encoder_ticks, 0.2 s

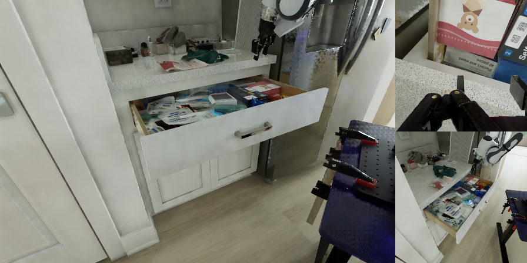R joints -33 16 6 -121 -31 158 12, 592 -310 29, 27 -32 -91, 28 93 -24, 57. Camera 236 605 194, 55 -66 -51, -79 -61 -6
1667,2235,2121,675,1691,3844,2187,57

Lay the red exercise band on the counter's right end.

1651,2186,2144,612,1813,3792,2229,56
